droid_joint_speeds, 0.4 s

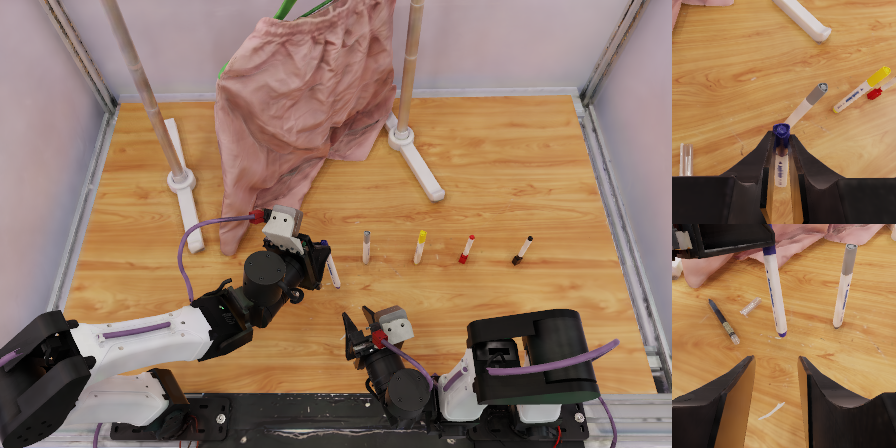R joints 91 100 15 86 69 3, 152 -19 113, 93 37 0, 37 -93 -7, 34. L joints -54 70 26 30 -24 -24, 260 41 154, 85 -47 -24, -40 -87 30, 11. Camera -171 -9 979, 50 3 -86, 0 -100 -3

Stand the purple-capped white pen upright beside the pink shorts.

[0.00, 0.00, 0.01, -0.01, 0.01, 0.00, 0.60, -0.02, 0.39, -0.11, 0.78, -0.29, 0.43, 1.00]
